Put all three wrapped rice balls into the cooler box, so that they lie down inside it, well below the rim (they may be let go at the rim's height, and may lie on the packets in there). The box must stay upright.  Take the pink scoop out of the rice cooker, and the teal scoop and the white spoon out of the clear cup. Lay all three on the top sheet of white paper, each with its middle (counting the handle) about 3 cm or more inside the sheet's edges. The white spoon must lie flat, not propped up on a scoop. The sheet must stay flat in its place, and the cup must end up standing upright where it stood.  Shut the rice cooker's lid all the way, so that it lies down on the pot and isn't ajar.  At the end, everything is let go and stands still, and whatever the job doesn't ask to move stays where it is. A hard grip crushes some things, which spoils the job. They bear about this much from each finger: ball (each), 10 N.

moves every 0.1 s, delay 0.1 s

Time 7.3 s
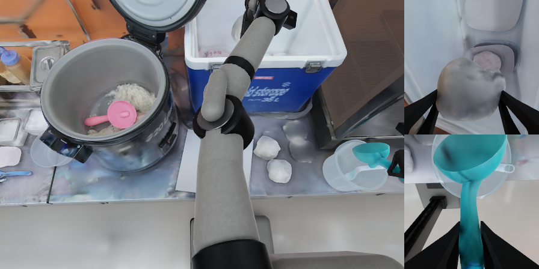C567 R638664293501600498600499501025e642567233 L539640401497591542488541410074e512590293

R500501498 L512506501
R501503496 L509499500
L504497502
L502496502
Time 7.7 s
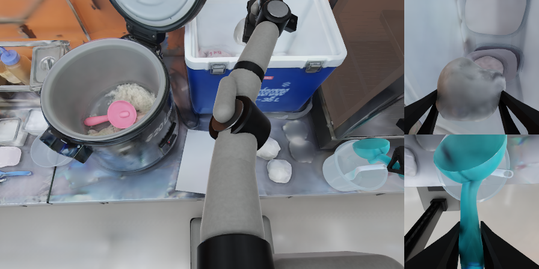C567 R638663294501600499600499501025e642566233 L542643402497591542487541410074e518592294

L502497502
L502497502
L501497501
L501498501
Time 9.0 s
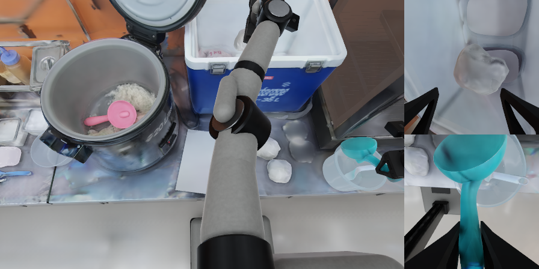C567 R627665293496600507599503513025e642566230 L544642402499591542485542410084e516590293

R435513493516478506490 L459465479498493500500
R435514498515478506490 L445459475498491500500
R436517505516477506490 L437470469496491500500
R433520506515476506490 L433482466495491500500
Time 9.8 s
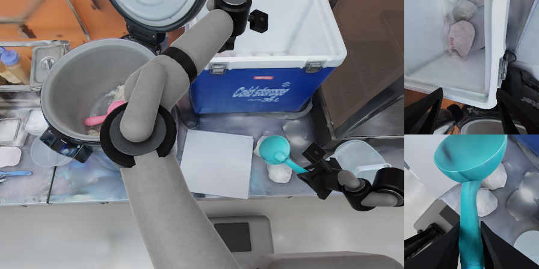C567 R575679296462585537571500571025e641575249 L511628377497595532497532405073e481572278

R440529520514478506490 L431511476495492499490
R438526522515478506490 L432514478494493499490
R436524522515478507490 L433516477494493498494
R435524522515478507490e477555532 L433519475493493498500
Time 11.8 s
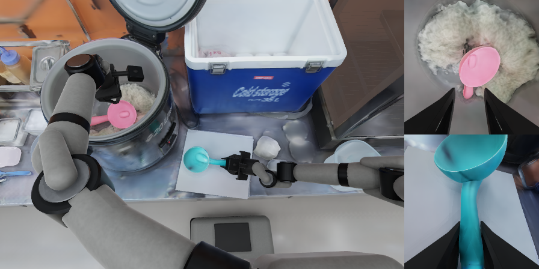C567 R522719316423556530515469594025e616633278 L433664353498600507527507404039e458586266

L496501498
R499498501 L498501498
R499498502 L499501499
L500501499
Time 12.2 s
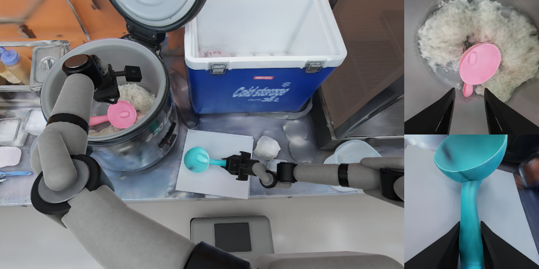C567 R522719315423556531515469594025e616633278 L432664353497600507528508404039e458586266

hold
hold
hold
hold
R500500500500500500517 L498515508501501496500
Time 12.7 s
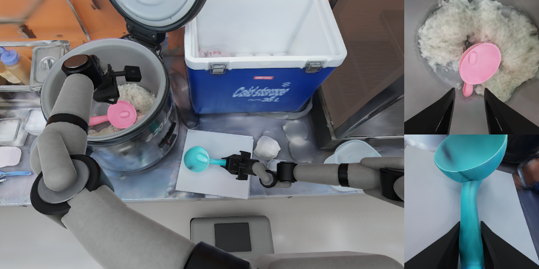C567 R522719316423556531515469594025e616633278 L432664353497600507528508404039e458587266

R500500500500500500517 L494529516502501492500
R508489496500500500513 L494542512501500493500
R516477493 L504549507498502494500
R518466493499500497500e528473494 L509541506498503496500
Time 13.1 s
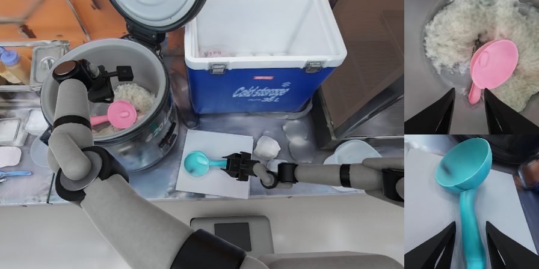C567 R523717313422555529515470594040e619631278 L426672358504599512531510405039e461594272

R518459501499502493500e527467495 L511536502498501498500
R525451500496502489500 L508520500498502500460
R538449498493502485500 L503508498499501500460
R557462497493503483500 L501502499499500500475
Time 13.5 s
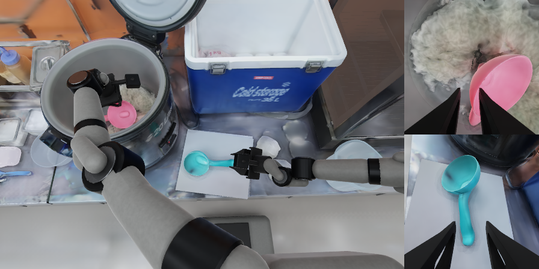C567 R531700312429565529513472595040e629616275 L429682360507599511529508405015e464602277

R569476496494503484500 L501502499499500500495
R574484493493503485500e527453464
R575485493492504485500e523456460
R571482493493503485500 L500492499
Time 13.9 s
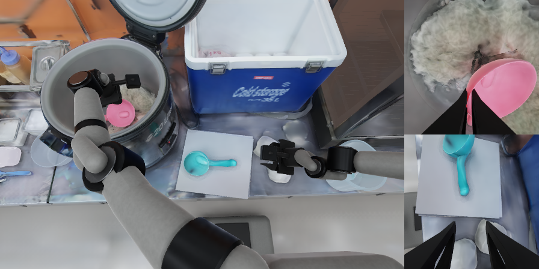C567 R557690310447581524511479597040e639594266 L429683360507599511529509405005e464602277

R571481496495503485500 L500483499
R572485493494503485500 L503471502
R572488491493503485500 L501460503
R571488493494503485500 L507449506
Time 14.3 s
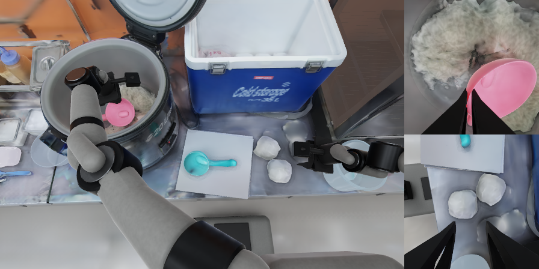C567 R585684308466592518510485598040e644580252 L430677359507599509529507404005e463598276

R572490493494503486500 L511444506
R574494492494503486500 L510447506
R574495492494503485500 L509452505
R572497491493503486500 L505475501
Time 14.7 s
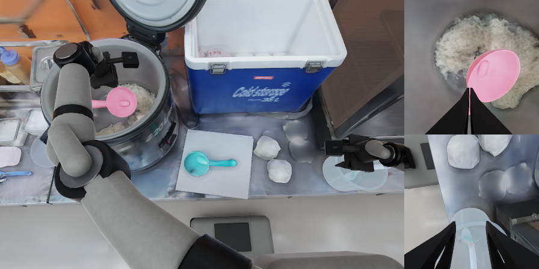C567 R614681306487599511511491599040e645573241 L434657361507599511529508405000e462589272

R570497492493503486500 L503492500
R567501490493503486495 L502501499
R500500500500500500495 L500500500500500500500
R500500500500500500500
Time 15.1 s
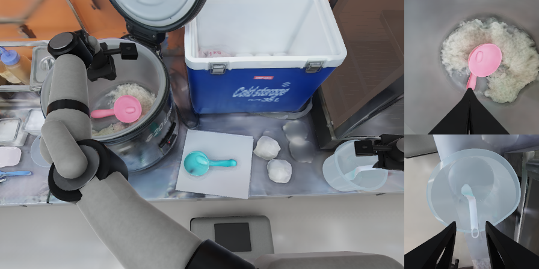C567 R640680305506600503514496599037e645572237 L434652362507599512528510405000e462586271

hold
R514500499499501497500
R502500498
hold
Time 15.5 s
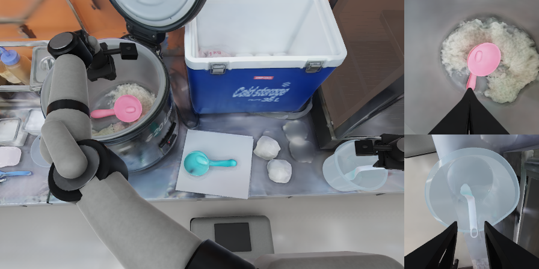C567 R640680305506600504513495599036e645572237 L434652362507599512529510405000e462586272

hold
R519501494497501497500 L501514502500504500540
R538503490495501493500 L500527505500507500540
R536514491495502491500 L500538505499509500531
R519526493495502493500 L504541506498509499511
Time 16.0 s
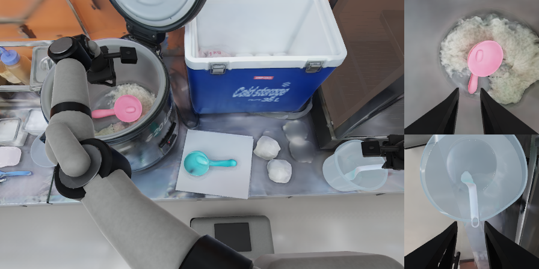C567 R649681304513599501514497599036e645572238 L433657363507599511523509403033e463590274

R503521497497500497500 L507537506499509499500
R497510499 L507535504498508499500
R500502500 L504524500498505499500
L506513499499503499500
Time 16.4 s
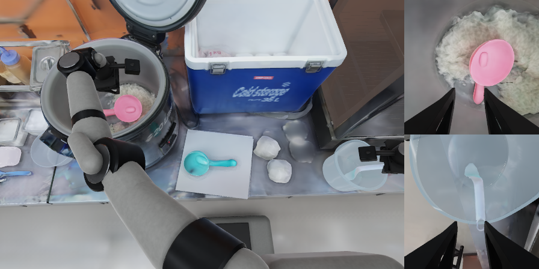C567 R650687302516599495515502599036e645574242 L432669365508599510515509402039e465600279

L506504500
L504497503
L503497502
L503497503
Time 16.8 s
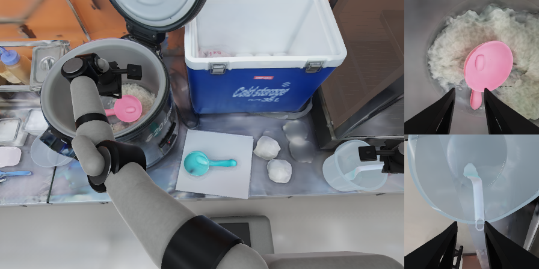C567 R650687302517599496515501599036e645574242 L433673364509599508513507401039e465603279

L501497502
hold
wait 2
R505513505500496500500 L499512503505494499500
R509525509500492500500 L498525505509488497500
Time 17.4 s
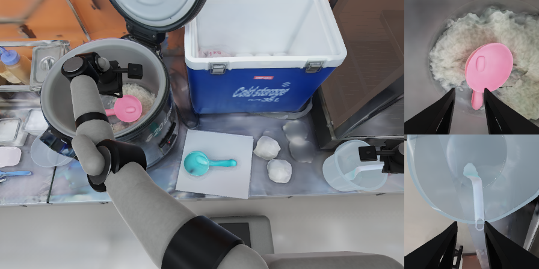C567 R652687303517598497514500599036e645575243 L434672365509599511513510401039e465602279

R507533507499492500500 L495530502507488497500
R499533504499495501500 L495530501504492498500
R499529504 L497529500501495499500
R500526502 L500528500
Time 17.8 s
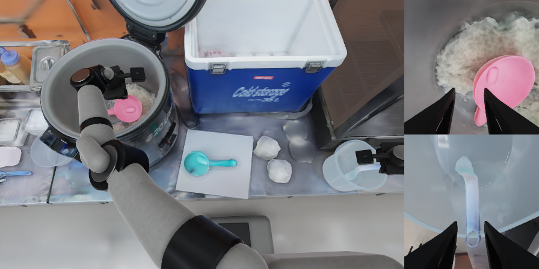C567 R656698305518598498508500600036e645580249 L433681368510597522524519405039e466605279

R498516501500499501474 L505519500498500500461
R496507500499499501474 L506510499498501500461
R496501503500499501486 L501504498499500500475
R496500504500499501492 L500502499499499500493
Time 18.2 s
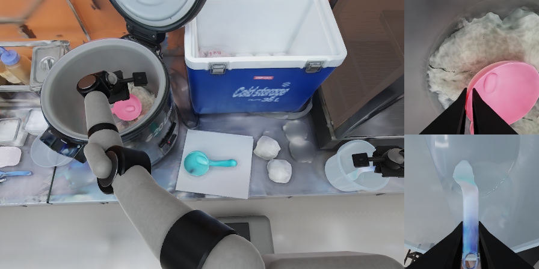C567 R657704305519598498507501600018e645584252 L434687369510597522525519405006e466610279

R494489504500499501493 L500502499499499500495
R492478504500499501493 L500503498499499500495
R492465503 L498493498500499500495
R497457502 L499483499
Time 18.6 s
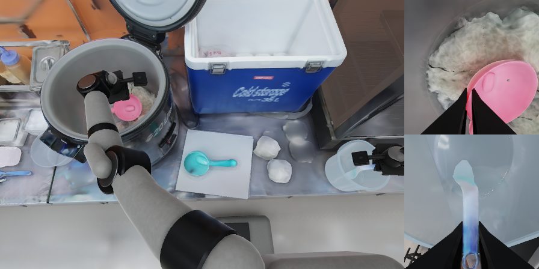C567 R654699306517599498506500600018e645581250 L434687368510597521525518405005e466609279

R500446499 L501469498
R500437499 L501457498
R502437502 L498441497
R501443501 L499433495503498501495
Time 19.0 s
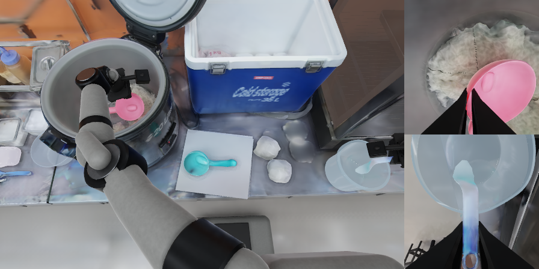C567 R654678306518598498507501600018e644571238 L438678365511598518524515404005e465600277

R499468499 L504437495
R499488500 L504446494
R498499499 L500471494
R498501497 L498490497
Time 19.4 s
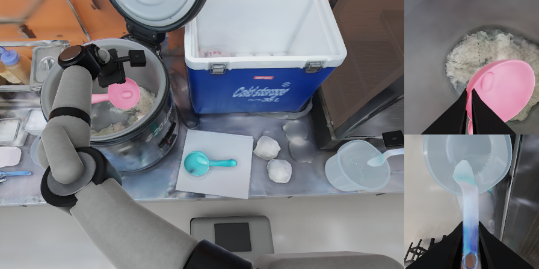C567 R655665307518598500507498600018e643568231 L440656364510597522525519405005e460586269

R498501497 L499500498
R498502497 L500502498
R498501498 L500502498
R499501499 L500502498
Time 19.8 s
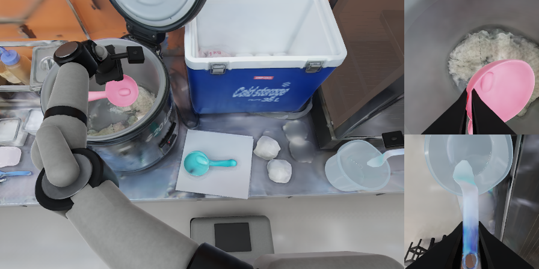C567 R654665307518598500507499600018e643568231 L439654364510597523525520405005e459585268

L500501498
hold
hold
hold
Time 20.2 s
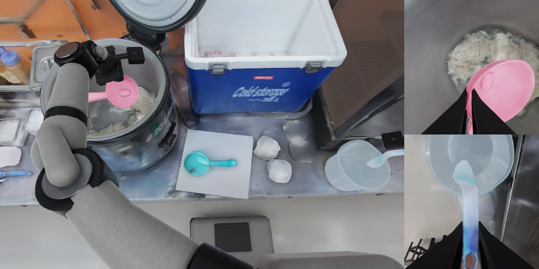C567 R654666307518598499506500600018e643568231 L439654364510597522525519405005e459584267

hold
R480501498501501504490 L509484497499501501496
R461502496501501508490 L517468494
R441504495502501512490 L527447494500503501496
R437503496503503513490 L530434494502503501496
R433505497504503514490 L536437491501502502496
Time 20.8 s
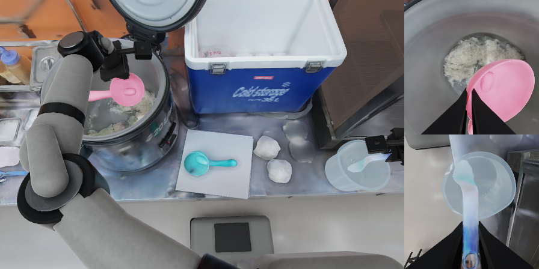C567 R636668303505600498506502600017e643568230 L448644360510598518523515404005e459578263

R433508497503503515490 L541446489500502502496
R435512498503502515490 L550456488499503502496
R433516498503502515490 L555461488500503502496
R434519498503502514490 L560472488500503502496
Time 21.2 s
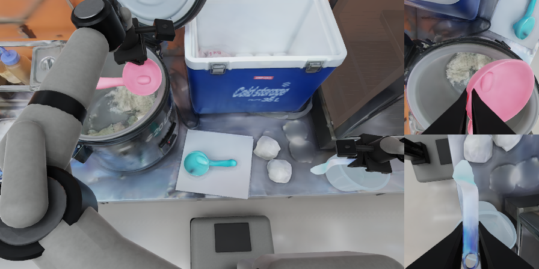C567 R609672300484599502509500600017e644569234 L465624355508598516521514403005e461567257

R435522497502502514490 L563479489499504502496
R436526497502502514490 L568489488499505502496
R435528497502501515490 L569494489499504501496
R435530496502501515490 L567502489499504502496
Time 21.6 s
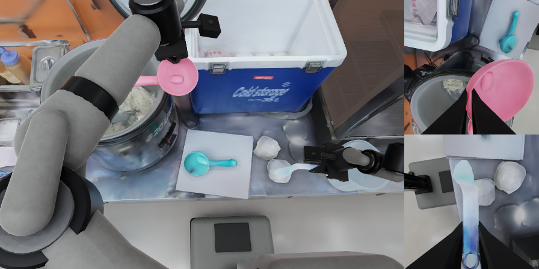C567 R584682298465593505512499599017e644577247 L490618350507599513517511402005e466562257

R435531497502501515490e498549540 L566507490500504502496
R437532498501502515490e495556537 L563521489499504502496
R437533496501502515490 L558531490499504502496
R438535495501502515490 L546545492499504502496
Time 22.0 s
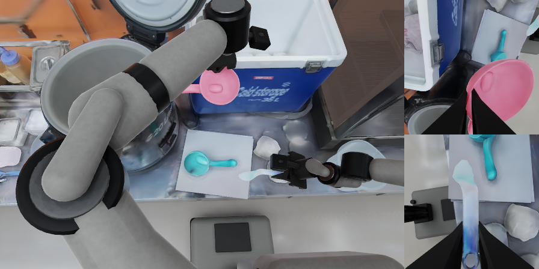C567 R558694296446584508513500599017e641595262 L515623346505599511514510401005e472562264

R437534497502502515490 L537557492498504502496
R453538500502502511490 L523566494497503502496
R467542498501501507490 L515567496498503501496
R484541501501501503490 L508567497498503501496
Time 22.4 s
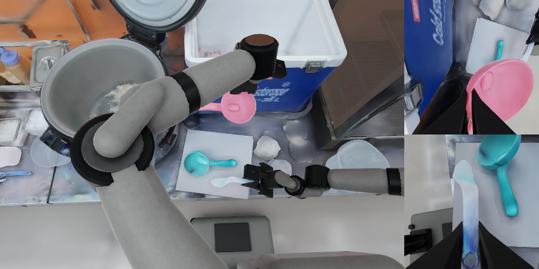C567 R537709293432573508514502599017e634617271 L527645344503600507509507401005e477572274

R494538503 L504567499499503502496
R496525504 L504567500499503501496
R497515504 L504567501499503501496
R498505505 L505566500499503501496
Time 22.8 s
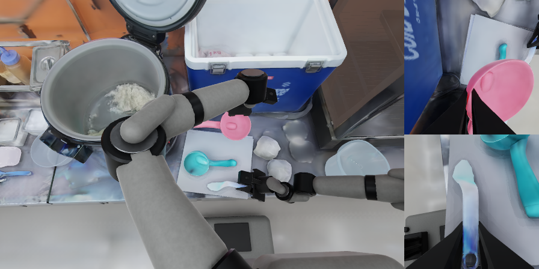C567 R536723293431572509515501599017e629629271 L528672342501600504506504400005e478586281

R498500505e501505497 L506565499499503500496
R500500505e502503497 L506557500
R501500504 L504552501
R502501501 L504543502
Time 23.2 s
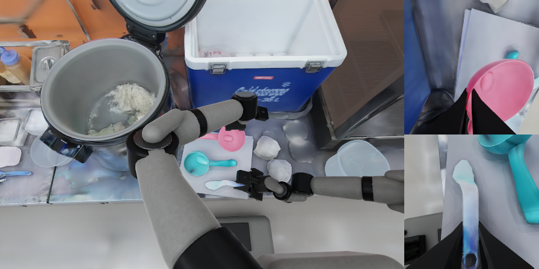C567 R534723294430571510515500599017e629631270 L529697341500600502504502400005e481602285

R502500502 L505537501
R502500502 L505525502
R501500502 L504516504
R501500502 L504506505
